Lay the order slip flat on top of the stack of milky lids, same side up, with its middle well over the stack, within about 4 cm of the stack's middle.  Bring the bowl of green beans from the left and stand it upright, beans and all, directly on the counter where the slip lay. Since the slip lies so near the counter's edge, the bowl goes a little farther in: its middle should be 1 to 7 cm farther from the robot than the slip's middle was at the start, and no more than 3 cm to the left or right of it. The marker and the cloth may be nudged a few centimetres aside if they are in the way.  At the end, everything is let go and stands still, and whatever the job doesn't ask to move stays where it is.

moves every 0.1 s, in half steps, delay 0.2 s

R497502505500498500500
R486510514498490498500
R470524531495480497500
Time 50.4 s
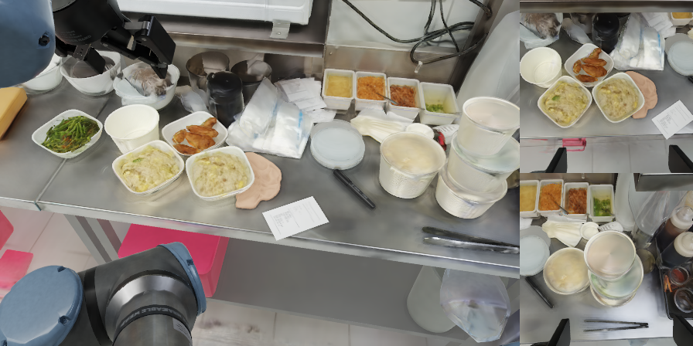C549 R606578366509590543598499482087 L456575364510588546598498481087

R449540552491466493500
R426560572488452490500
R402578588486438488500
R380598599484424486500
R358616605481412485500
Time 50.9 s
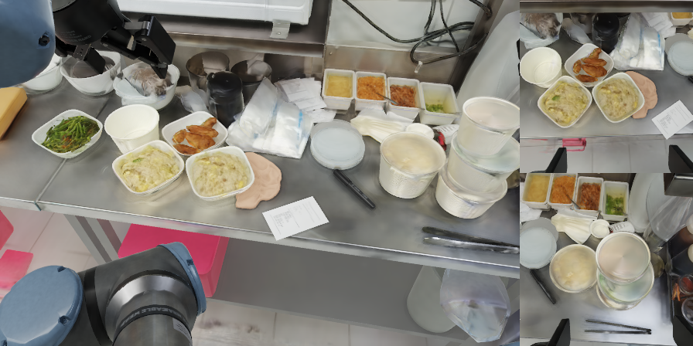C549 R601583371506591541600496494087 L456575364510588546598498481087

R338634604481402483500
R321650598479394483500
R307666588479386483500
R348630562484412488500
R342640551486408488500
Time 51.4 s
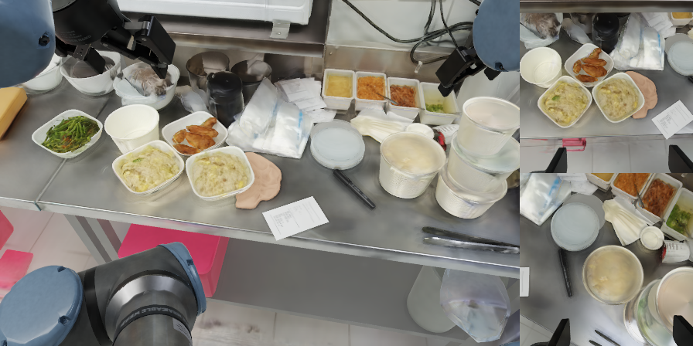C549 R580600387496595532591490540087 L456575364510588546598498481087

R336650537486404490500
R318670526486394490500
R307684511484386490500
R351646503489410494500
R353648490489410496500
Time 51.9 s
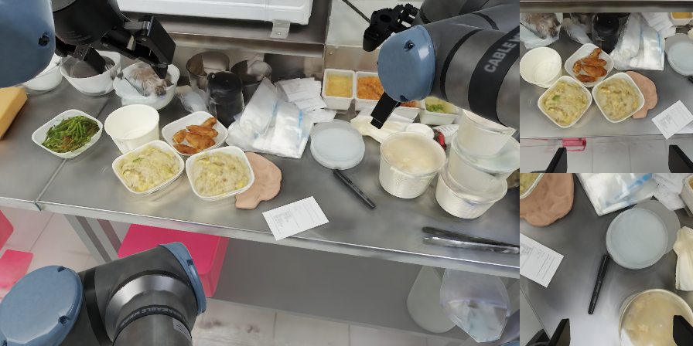C549 R554623395489597520558490581087 L456575364510588546598498481087

R357650477489412496500
R355658466490406498500
R358660455490406498500
R368654447490410500500
R384640445490418502500
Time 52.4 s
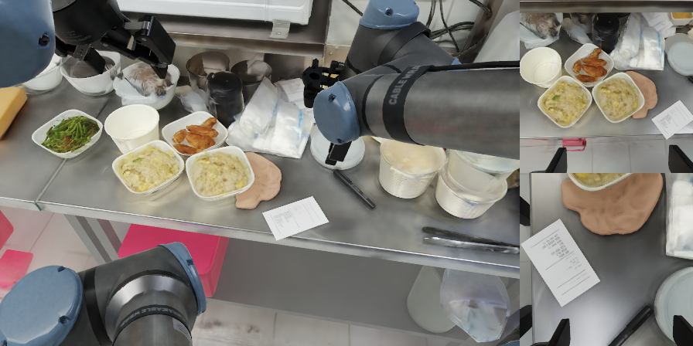C549 R531646394485599507513495599087 L456575364510588546598498481087

R403622446492430501500
R424598453494442501500
R446572464496458501500
R466546477496474501500
R481526485498486500500
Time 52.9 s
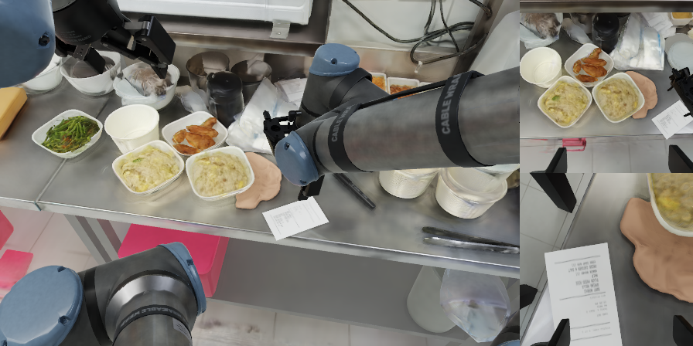C549 R514666386484599496472499596087 L456575364510588546598498481087

R491514491498492500500
R495506497
R498504498
hold
hold
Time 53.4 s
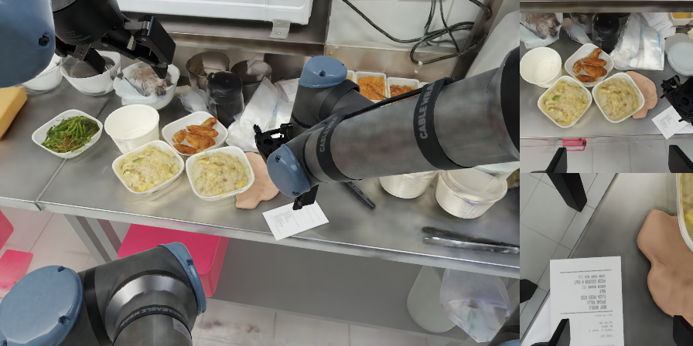C549 R511671384484599494464500593087 L456575364510588546598498481087

hold
hold
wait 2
R500510500500500500460
R500522500500500500460
R500532502500500500460
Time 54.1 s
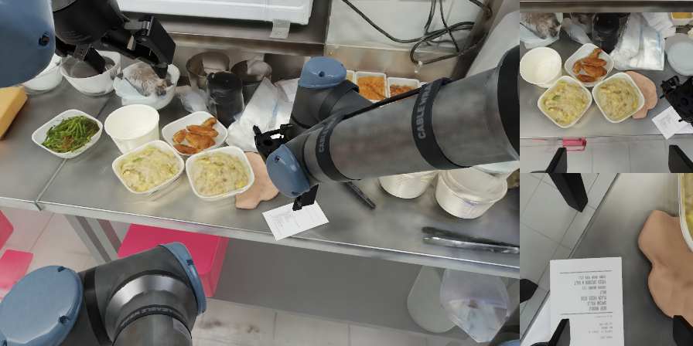C549 R511671384484599493463500593087 L456575364510588546598498481087

R502540500
R502542500500500500460
R502536500500500500473
R502530500500500500483
R502520500500500500460
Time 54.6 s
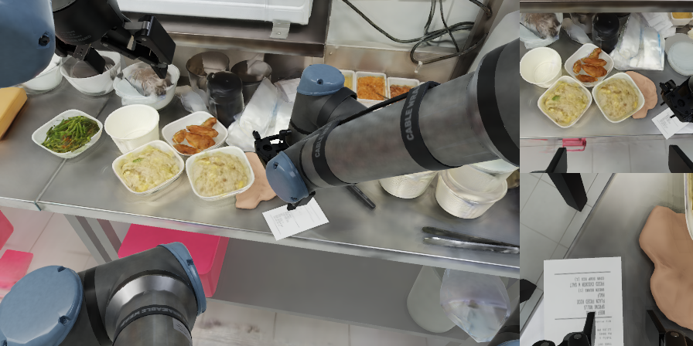C549 R511675384484598493463500593047 L456575364510588546598498481087

R504514499500500500466
R504510499500500500468
R504506497500500500470
R504504497500500500484
R504502497500500500492
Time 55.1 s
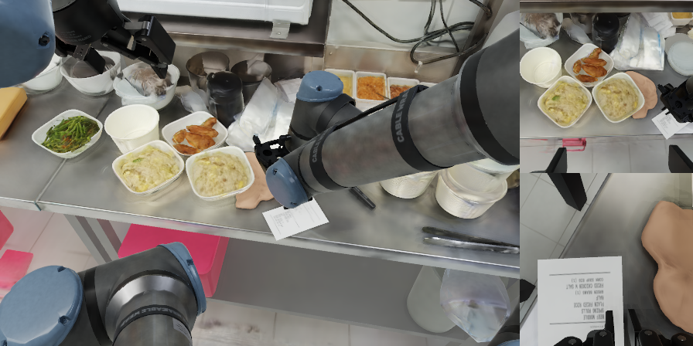C549 R511678384484598494463500593012 L456575364510588546598498481087

R504490499500500500492
R504478501500500500492
R503466504
R503456506
R501450508
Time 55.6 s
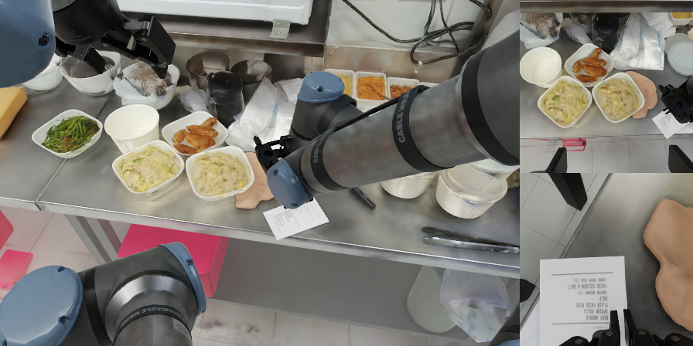C549 R512678384484598493463500593008 L456575364510588546598498481087

R503448508
R503446508
R503446508
R503454506
R503456510508508501492
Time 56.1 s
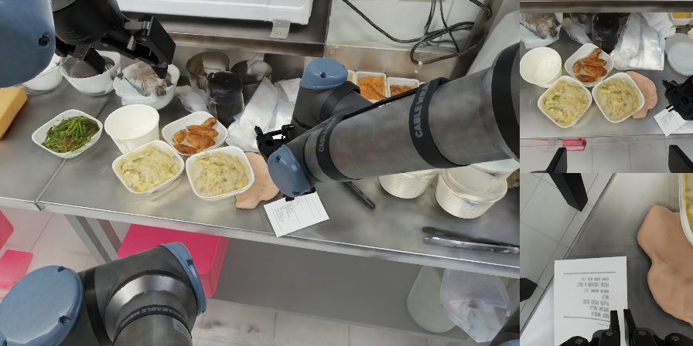C549 R512671385484599493463500593008 L456575364510588546598498481087

R504456512518516501492
R506460513520520501492
R508460515526524500492
R509458519528526500492
R509462519526524500492
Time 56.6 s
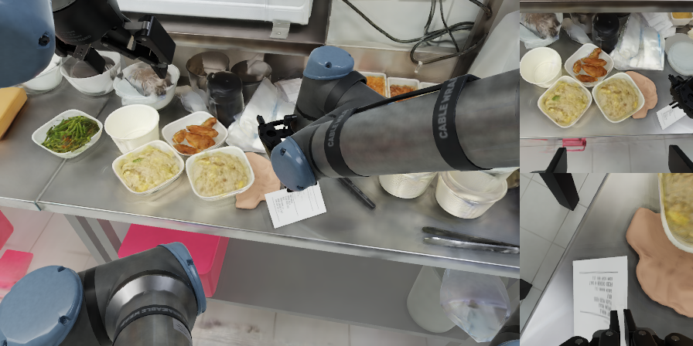C549 R513665386484599499468495595008 L456575364510588546598498481087

R512462523528526500492
R514464524531528501492
R514468524529526502492
R511476519520518501492
R508482511514512502492
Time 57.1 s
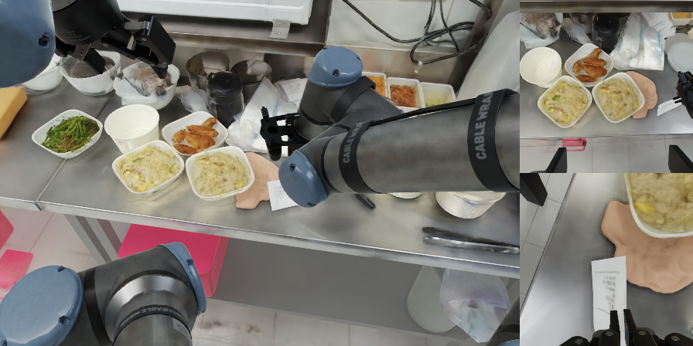C549 R515660389485598516480482596008 L456575364510588546598498481087

R503488506506506501492
R500492502
R500494502
hold
hold
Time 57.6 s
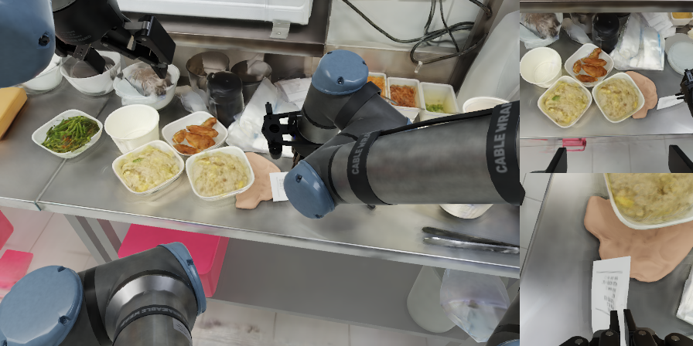C549 R516657391486596523487475596008 L456575364510588546598498481087

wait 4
R504502512504504499492
R518504540514512500492
R543506580530524497492
R571506619544538499492
R599500645557550499492
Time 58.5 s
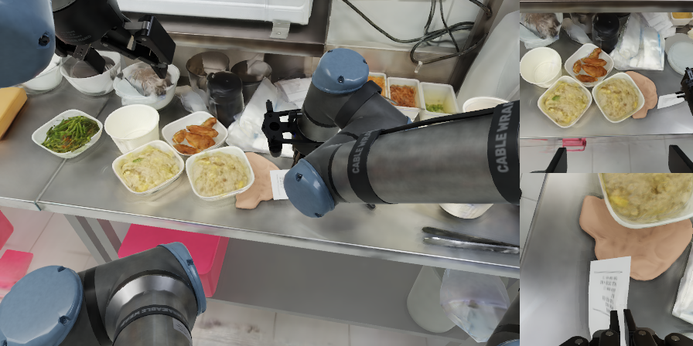C549 R517656393486596526489472595008 L456575364510588546598498481087

R621488653565558500492
R634478645567562502492
R630472622561558503492
R609476589547546503492
R577482555533532501492
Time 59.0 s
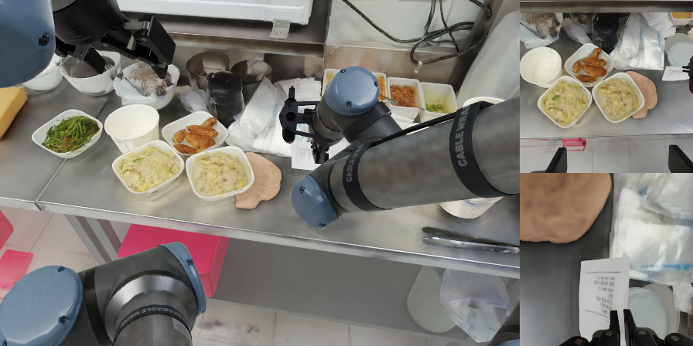C549 R531656414497584554511446584008 L456575364510588546598498481087

R547490529518518501492
R526496512510510500492
R513500504504504499492
R506502501
R504504499
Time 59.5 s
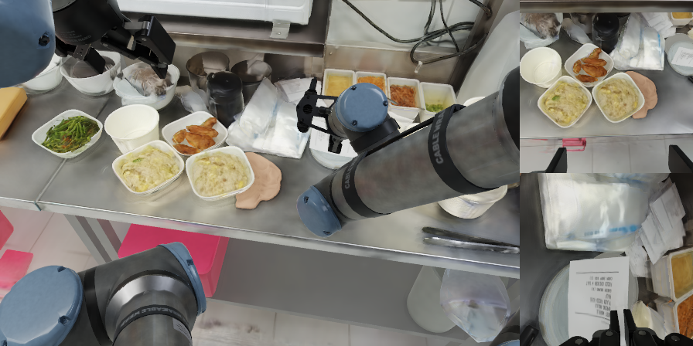C549 R541652422506573568525433570008 L456575364510588546598498481087

R502504500
R502504500
hold
hold
hold
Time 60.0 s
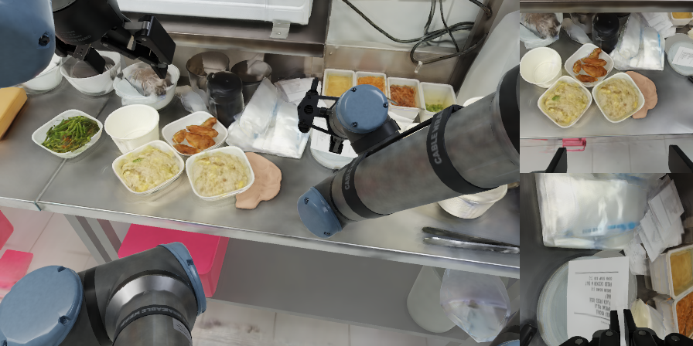C549 R542653423506573568525433570008 L456575364510588546598498481087

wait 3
R502504510494500503492
R507510519489500506492
R509516529485500506492
R511520535481500507492
R510516529485500506492
R511518531483500507492
